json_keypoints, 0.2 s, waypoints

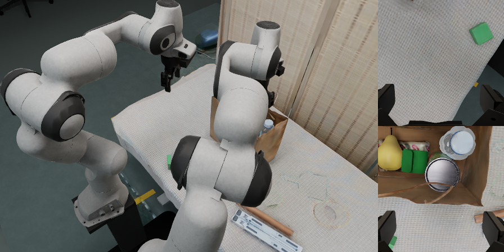R 580 70 360, 1 -4 -100, 6 -100 4, 85. L 393 334 379, 0 0 -100, -86 -52 0, 85. Camera -82 -411 1170, 38 51 -77, 80 -60 0
{"right": {"points": [578.4, 74.8, 479.7, 576.5, 122.7, 357.8, 583.3, 18.2, 361.7]}, "left": {"points": [393.2, 333.7, 499.4, 348.5, 307.2, 379.2, 438.2, 361.2, 379.5]}}

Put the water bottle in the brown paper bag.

{"right": {"points": [575.1, 76.9, 482.0, 571.3, 128.7, 361.8, 578.1, 24.2, 362.2]}, "left": {"points": [393.3, 333.4, 499.3, 348.5, 306.8, 379.2, 438.4, 361.0, 379.5]}}
